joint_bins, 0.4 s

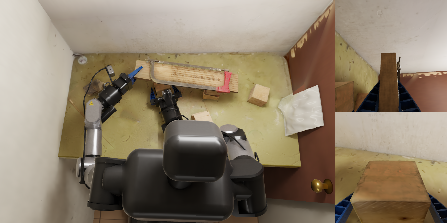R joints -48 -13 85 -67 49 57 25, 487 81 43, 92 32 -23, 33 -94 -1, 100. L joints -11 25 6 -86 -69 -44 -90, 509 180 193, 77 -64 -4, 0 -7 100, 21. Camera -27 28 1275, 30 1 -96, 4 -100 0

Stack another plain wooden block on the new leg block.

136 102 133 77 127 141 111 254 128 128 128 128 128 128 128 0
